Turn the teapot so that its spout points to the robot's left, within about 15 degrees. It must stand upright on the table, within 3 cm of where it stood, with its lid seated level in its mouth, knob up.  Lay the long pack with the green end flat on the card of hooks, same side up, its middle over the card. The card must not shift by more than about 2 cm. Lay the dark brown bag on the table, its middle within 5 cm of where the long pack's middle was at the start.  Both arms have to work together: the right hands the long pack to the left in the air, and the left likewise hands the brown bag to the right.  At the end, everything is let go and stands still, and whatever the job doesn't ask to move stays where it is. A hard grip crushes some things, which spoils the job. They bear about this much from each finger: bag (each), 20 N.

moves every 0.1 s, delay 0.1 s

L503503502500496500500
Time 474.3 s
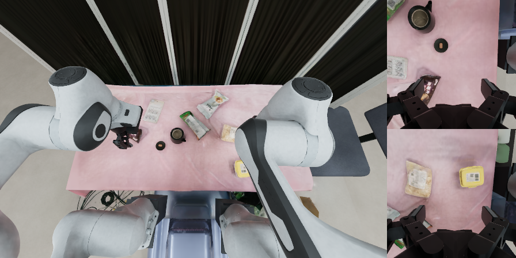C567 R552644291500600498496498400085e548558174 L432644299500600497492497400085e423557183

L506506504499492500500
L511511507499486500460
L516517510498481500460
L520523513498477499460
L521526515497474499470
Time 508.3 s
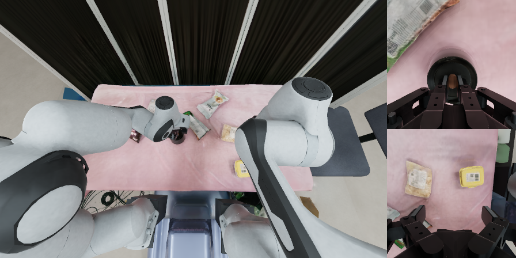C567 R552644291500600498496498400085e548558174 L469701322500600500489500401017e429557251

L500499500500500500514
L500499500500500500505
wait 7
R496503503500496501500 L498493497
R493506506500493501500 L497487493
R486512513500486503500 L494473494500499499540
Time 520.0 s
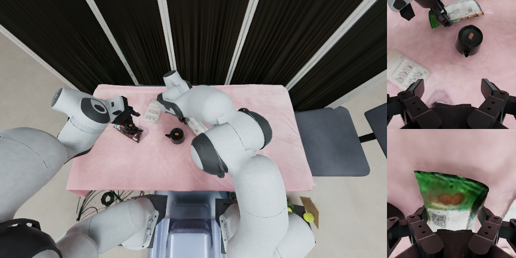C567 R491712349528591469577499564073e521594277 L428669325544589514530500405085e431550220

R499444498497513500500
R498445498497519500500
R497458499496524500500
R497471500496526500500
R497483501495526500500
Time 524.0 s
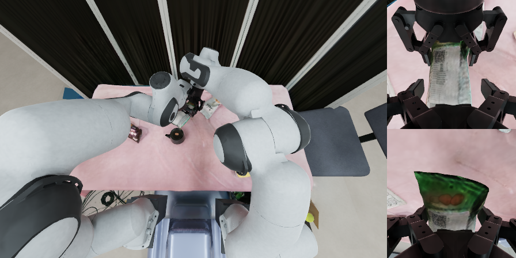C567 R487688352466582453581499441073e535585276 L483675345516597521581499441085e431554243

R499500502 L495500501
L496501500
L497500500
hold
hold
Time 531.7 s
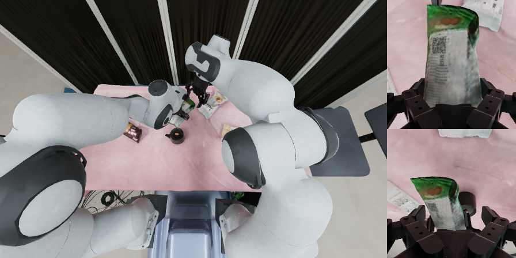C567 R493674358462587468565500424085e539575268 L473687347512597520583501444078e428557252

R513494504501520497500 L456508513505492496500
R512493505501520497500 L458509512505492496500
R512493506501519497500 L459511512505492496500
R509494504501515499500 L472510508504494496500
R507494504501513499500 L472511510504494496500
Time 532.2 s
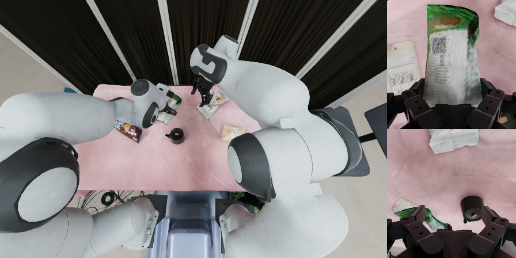C567 R499672360460589479546500411085e540570263 L455688353510596525589502455078e424557252

R506495504500512499500 L470511512505493495500
R506495505500512498500 L464512514505492495500
R504496504500510499500 L471512511504494496500
R501497503500507500500 L469513511504494497500
R500498501500504500500 L469513514505494496500
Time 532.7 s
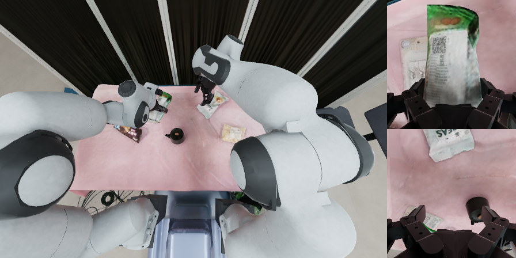C567 R501671361461591485535500406085e541568261 L442689357509595529593502464078e420558254

R499499501500503501500 L464513517506493496500
R499499502 L473512514505495497500
R499499502 L473518516505495497500
R499499502 L473524518505495497500
L476525518505495497500
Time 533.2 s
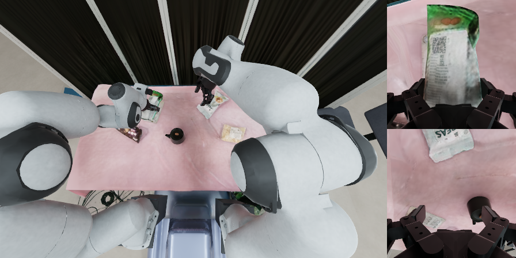C567 R501671361460591486533500406085e541567260 L429692360508594533596502472078e416560257

L484533516504497497500
L493535514503499498500
L501535512503500498500
L504528511503501499500
L504524510503501499500
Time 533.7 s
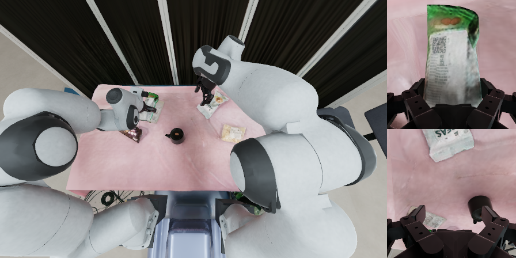C567 R501671362460590487532500405085e540567260 L423701363508594534597501477078e413565264

L502521509503501499500
L501519508503501499500
L501518507503501499500
L501516507503501500500
L501515506504501500500
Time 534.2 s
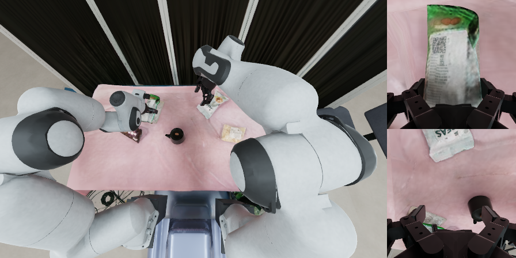C567 R501671362460590487532500405085e540567260 L423706363508594534597500477078e413568268

L502515506504501500500
L502516505503501500500
L501514504503501500500
L501511505503501500500
L501508506503501499500
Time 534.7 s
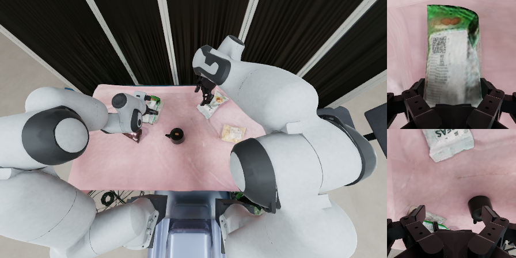C567 R501671362460590487532500405085e540567260 L423709363508594534597500477078e413570270

L501507506503501499500
L501506506503501499500
L501507505503501499500
L501507504
L501505503
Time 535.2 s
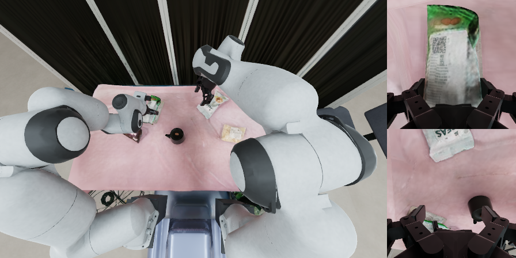C567 R501670362460590487532500405085e540567260 L424710364508593536597500476078e413571271

L500503502
hold
L500498501
L500498500
L501498499
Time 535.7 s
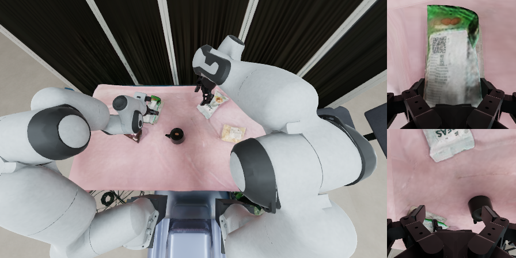C567 R501670362460590487532500405085e540567260 L424712364509592537597500476078e412572273

L501499499
L500499498
hold
L500499498
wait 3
L500499498
L500499498
L500499498
L500499498
L500499498
L500499498
L500499498500500501507
L500499498500500501507
L500499499500500501505
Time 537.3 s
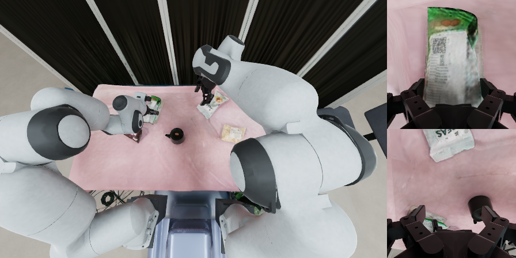C567 R501670362460590487532500405085e540567260 L424712365509592537597500476082e412572273

hold
hold
hold
hold
hold
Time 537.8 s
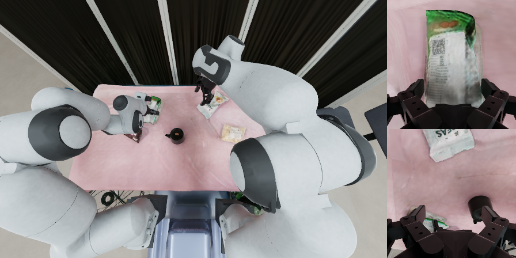C567 R501671362460590487532500405085e540567260 L424711364509592537597501476085e413572272

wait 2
L501494496
L501488493
L501473493
L501459495
L496454492496495500500
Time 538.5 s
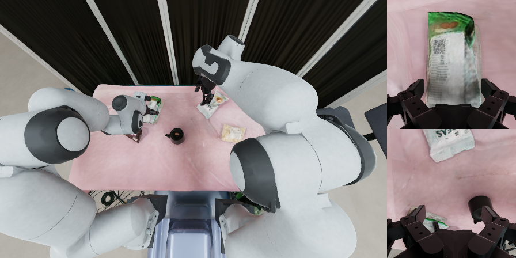C567 R501670362460590487532500405085e540567260 L424708364508592538597501476085e414569270

L489454488493489502500
L485467484489483503500
L484481481488479503500
L485492481486478503500
L483499481486477502500
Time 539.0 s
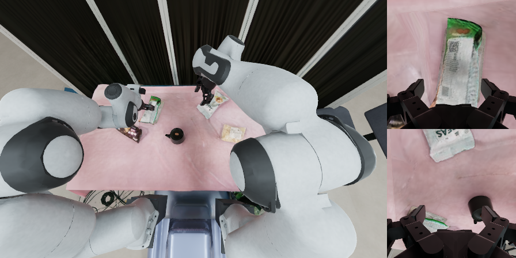C567 R501670362460590487532500405085e540567260 L419695360501595530600502492085e419561259

L480502484485477502500
L478501488486477502500
L477500490486477502500
L477499491485477502500
L477499491485477501500
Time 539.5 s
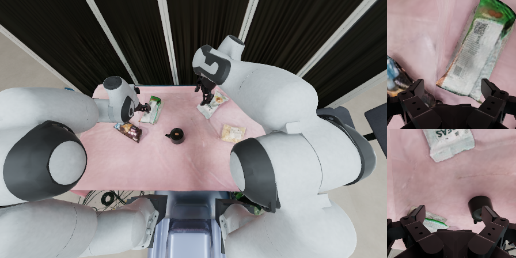C567 R501670362460590487532500405085e540567260 L413695352494599511598503521085e422559256

L478499492485477500500
L478501493486476499500
L479503493486476498500
L479505494485476496500
L478507494485476495500
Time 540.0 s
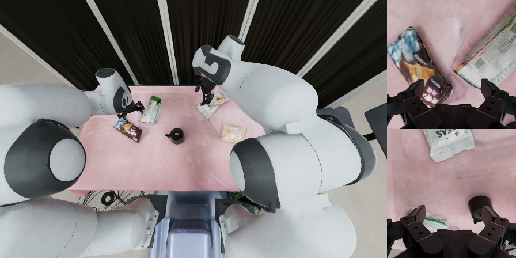C567 R501670362460590487532500405085e540567260 L405693346495600492588508547085e421560257

L477507495485476495500
L476508495486476494500
L476508495486477493500
L476507495486477492500
L476511495487477492500
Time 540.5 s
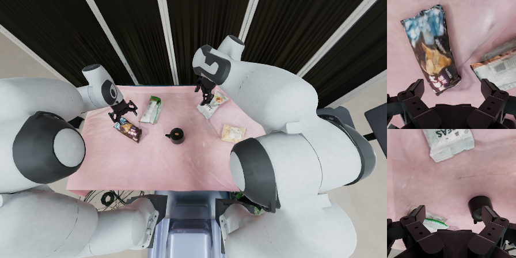C567 R501670362460590487532500405085e540567260 L399693340509597477572510569085e418562260

L476515495488477492500
L482515499490483494500
L487520502493490496500
L493521506495495498500
L496521507496497499500
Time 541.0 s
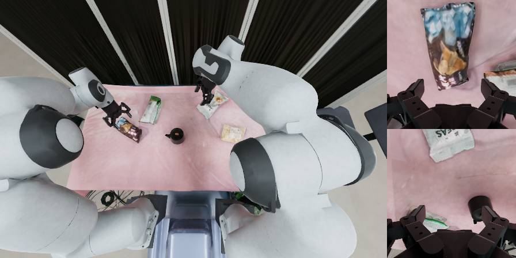C567 R501670362460590487532500405085e540567260 L393696337523593471557512582085e413565265

L496520507497498500500
L496519507497498500500
L495518507
L495518508
L494518508
